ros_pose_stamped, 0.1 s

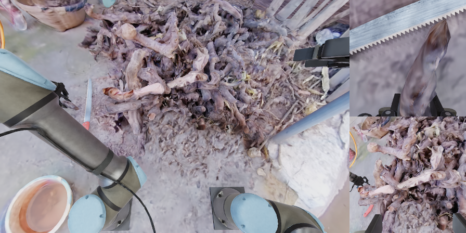R 330 -288 580, 53 58 -61, 32 -81 -49, 88. L 544 649 50, -2 -10 -99, -98 20 0, 41. Camera 75 -6 803, 45 -1 -89, -1 -100 1
right_pose: {position: {x: 0.3300, y: -0.2884, z: 0.5802}, orientation: {x: -0.895, y: -0.074, z: -0.321, w: 0.299}}
right_gripper: {position: 0.0876}
left_pose: {position: {x: 0.5442, y: 0.6495, z: 0.0498}, orientation: {x: 0.633, y: -0.772, z: 0.033, w: 0.040}}
left_gripper: {position: 0.0406}

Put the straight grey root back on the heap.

right_pose: {position: {x: 0.3300, y: -0.2884, z: 0.5800}, orientation: {x: -0.895, y: -0.074, z: -0.322, w: 0.300}}
left_pose: {position: {x: 0.5442, y: 0.6475, z: 0.0618}, orientation: {x: 0.633, y: -0.773, z: 0.036, w: 0.036}}
left_gripper: {position: 0.0013}
